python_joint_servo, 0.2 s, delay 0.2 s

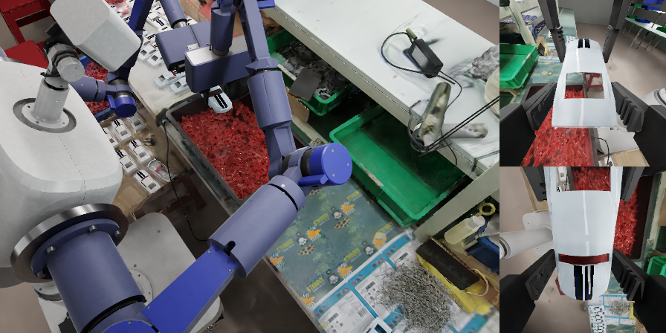R joints 33 103 36 -65 73 116 -11, 405 31 377, -9 9 -99, 99 -12 -10, 51. L joints -1 99 -79 -98 -73 108 26, 411 92 369, -15 -88 -46, -99 12 10, 51. Camera 111 -485 1023, 31 40 -86, 80 -61 1
right.servo_j([0.583, 1.789, 0.623, -1.133, 1.280, 2.032, -0.184])
right.gripper.move(0.051)
left.servo_j([-0.011, 1.735, -1.371, -1.705, -1.273, 1.890, 0.452])
left.gripper.move(0.051)

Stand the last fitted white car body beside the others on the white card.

right.servo_j([0.584, 1.789, 0.622, -1.133, 1.280, 2.032, -0.183])
right.gripper.move(0.082)
left.gripper.move(0.040)
